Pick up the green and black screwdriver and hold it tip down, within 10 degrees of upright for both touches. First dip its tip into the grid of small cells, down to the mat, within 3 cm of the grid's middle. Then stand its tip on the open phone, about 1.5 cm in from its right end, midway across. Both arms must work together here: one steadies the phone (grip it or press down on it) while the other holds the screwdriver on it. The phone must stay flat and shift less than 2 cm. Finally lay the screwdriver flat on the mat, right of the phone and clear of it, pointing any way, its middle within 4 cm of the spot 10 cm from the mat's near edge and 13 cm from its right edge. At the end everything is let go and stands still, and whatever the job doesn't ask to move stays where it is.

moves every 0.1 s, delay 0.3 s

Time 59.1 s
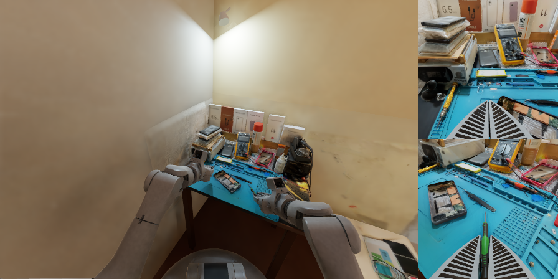C530 R555649375484561578598502519015e552605232 L506638407541547578588502452000e439603268 E500530

hold
hold
hold
R500487499501500500500
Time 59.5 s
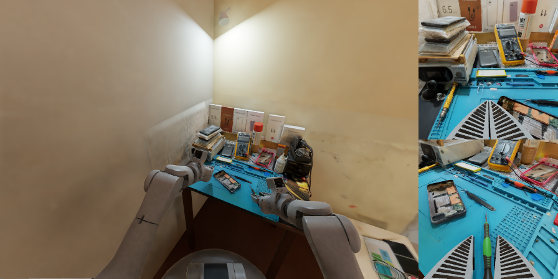C530 R555649375484561578598502518034e552605232 L506638407541547578588502452000e439603268 E500530

R500475499503500501500
R500463496508500502500
R501459491512500503500
R500476491507500502500
R499495494
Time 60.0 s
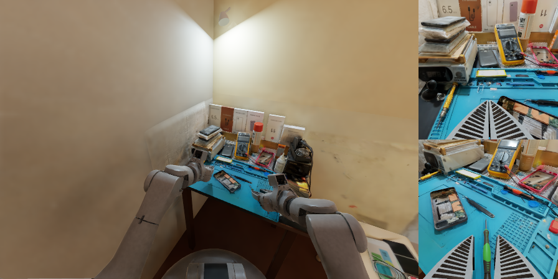C530 R556640375484556581598502518034e552604231 L506638407541547578588502452000e439603268 E500530

R499502498
R498502499
R498502499
R498502499
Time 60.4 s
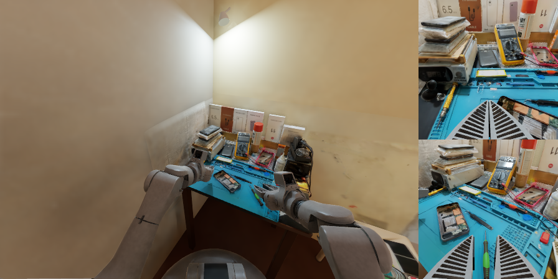C530 R556633374483550585598502518034e550603225 L506638407541547578588502452000e439603268 E500530

R499502499
hold
hold
hold
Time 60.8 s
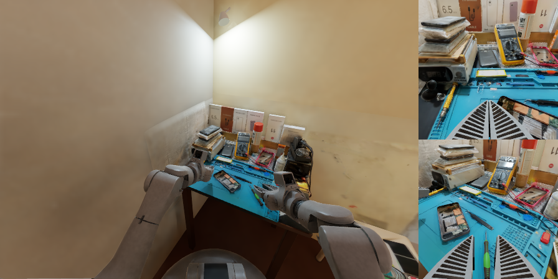C530 R556633373483550585598502519034e550603225 L506638407541547578588502452000e439603268 E500530

hold
hold
hold
hold
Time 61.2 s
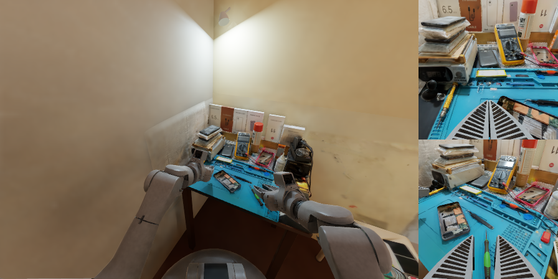C530 R556634373483551585598502519034e550603225 L506638407541547578588502452000e439603268 E500530

hold
hold
hold
hold
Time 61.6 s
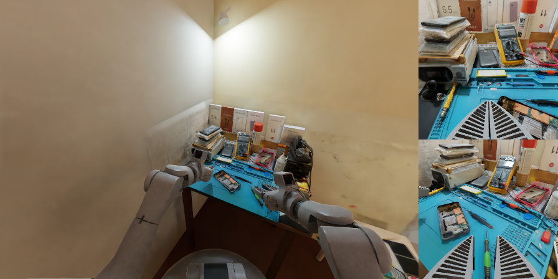C530 R556634373483551585598502519034e550603225 L506638407541547578588502452000e439603268 E500530

done
